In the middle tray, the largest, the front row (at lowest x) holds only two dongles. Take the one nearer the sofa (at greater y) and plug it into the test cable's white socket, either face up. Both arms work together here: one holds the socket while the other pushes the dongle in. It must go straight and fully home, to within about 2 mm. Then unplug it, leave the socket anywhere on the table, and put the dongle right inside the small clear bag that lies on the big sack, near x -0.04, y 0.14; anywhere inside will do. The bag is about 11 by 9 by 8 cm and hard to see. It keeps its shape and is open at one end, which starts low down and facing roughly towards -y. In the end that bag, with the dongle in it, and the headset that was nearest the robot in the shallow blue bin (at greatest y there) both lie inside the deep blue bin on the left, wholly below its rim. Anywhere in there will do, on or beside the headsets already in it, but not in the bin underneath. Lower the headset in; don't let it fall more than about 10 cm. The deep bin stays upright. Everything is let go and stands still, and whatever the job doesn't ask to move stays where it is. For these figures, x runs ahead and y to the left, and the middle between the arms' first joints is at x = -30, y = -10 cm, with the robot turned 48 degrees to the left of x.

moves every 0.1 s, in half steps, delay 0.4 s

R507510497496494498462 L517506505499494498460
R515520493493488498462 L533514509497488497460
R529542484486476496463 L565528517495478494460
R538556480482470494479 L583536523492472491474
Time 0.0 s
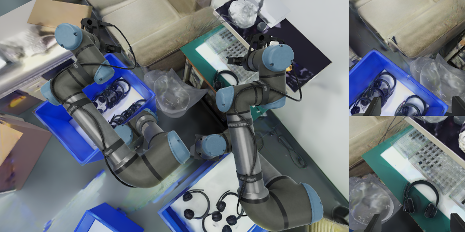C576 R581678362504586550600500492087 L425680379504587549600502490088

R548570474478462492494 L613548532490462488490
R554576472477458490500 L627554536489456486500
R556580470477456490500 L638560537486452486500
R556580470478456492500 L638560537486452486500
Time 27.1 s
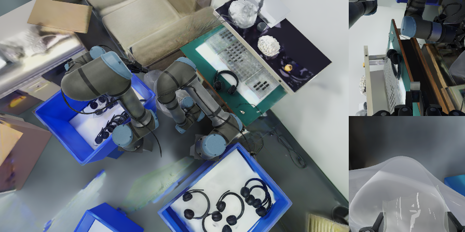C576 R517849360488598517419500441076 L458750389592536484465593506013

R492424509481560502490
R489428514476574502490
R485422517474580503490
R484414518471590503490
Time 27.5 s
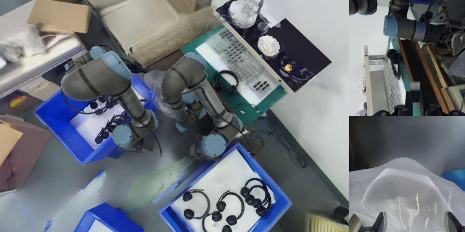C576 R517831359490599513411497454076 L458750389592536484465593506013

R483410517471592503490
R481408518471596503490
R482408519471594503490
R470400524471596508490
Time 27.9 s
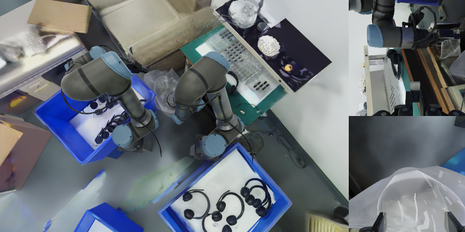C576 R515818362493600501400493503076 L458750389592536484465593506013

R456392528474594513490
R434380536479594522490
R422376540486592527490
R418378541488586530490
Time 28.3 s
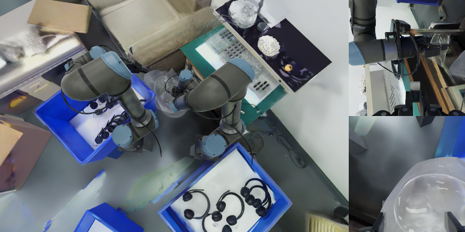C576 R512802365488598487419497559076 L458750389592536484465593506013

R423386539490580526490
R430406534492568525490
R433420529493560523490
R437446520497544525490
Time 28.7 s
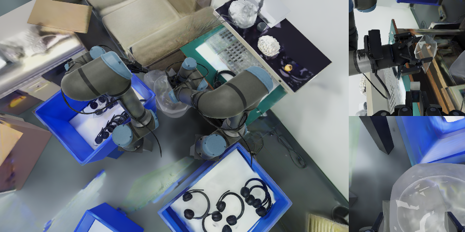C576 R499780371465593490466497594076 L458750389592536484465593506013

R440462515499536524490
R454480509502524519490
R465486505501518514490
R484494503501508507490
